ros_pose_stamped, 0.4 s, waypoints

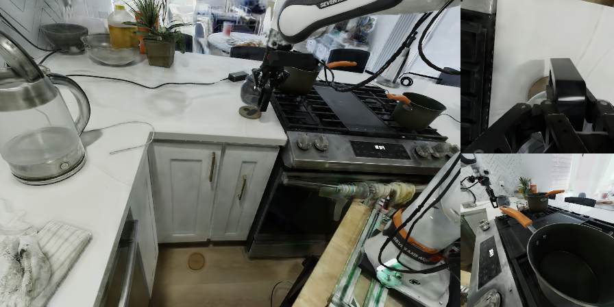R 597 -53 131, 6 -5 -100, 53 84 -1, 27. Camera 196 629 465, 46 -62 -63, -72 -68 14
pose: {position: {x: 0.5965, y: -0.0530, z: 0.1306}, orientation: {x: 0.278, y: 0.960, z: -0.015, w: 0.038}}
gripper: {position: 0.0268}

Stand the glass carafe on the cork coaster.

pose: {position: {x: 0.5974, y: -0.0518, z: 0.1165}, orientation: {x: 0.277, y: 0.960, z: -0.013, w: 0.039}}
gripper: {position: 0.0004}
